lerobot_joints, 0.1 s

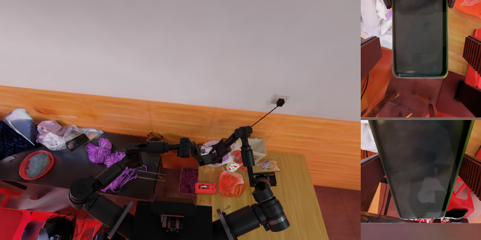R joints -69 72 109 -101 54 121 104, 434 -244 134, -9 32 -94, -96 -27 0, 78. L joints 8 101 -31 -60 -60 72 -13, 412 -175 176, 11 -41 -91, -96 -27 0, 85. Camera -146 -12 1464, 57 1 -82, 6 -100 3
{"right_j1.pos": -68.7, "right_j2.pos": 72.2, "right_j3.pos": 108.8, "right_j4.pos": -101.5, "right_j5.pos": 53.7, "right_j6.pos": 120.9, "right_j7.pos": 103.8, "right_grip.pos": 91, "left_j1.pos": 8.4, "left_j2.pos": 100.7, "left_j3.pos": -31.0, "left_j4.pos": -60.0, "left_j5.pos": -60.3, "left_j6.pos": 72.0, "left_j7.pos": -13.3, "left_grip.pos": 99}

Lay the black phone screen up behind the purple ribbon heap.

{"right_j1.pos": -68.7, "right_j2.pos": 72.2, "right_j3.pos": 108.8, "right_j4.pos": -101.5, "right_j5.pos": 53.7, "right_j6.pos": 120.9, "right_j7.pos": 103.8, "right_grip.pos": 75, "left_j1.pos": 8.5, "left_j2.pos": 101.3, "left_j3.pos": -30.4, "left_j4.pos": -58.6, "left_j5.pos": -60.3, "left_j6.pos": 71.0, "left_j7.pos": -13.7, "left_grip.pos": 100}
